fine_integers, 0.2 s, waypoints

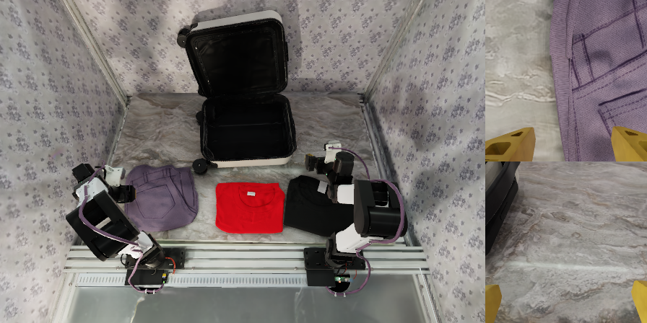R 376 -306 71, 88 9 -46, 9 -100 -2, 93. L 220 455 44, 35 1 -94, 7 -100 2, 51. Camera -168 -11 963, 50 2 -86, 1 -100 -2
37620,-30559,7076,-26245,-1067,-15945,9300,21963,45548,4366,30859,1151,5565,5060

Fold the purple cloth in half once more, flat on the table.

37623,-30558,7082,-26243,-1068,-15948,9300,21947,45701,2773,30940,1087,5781,5014
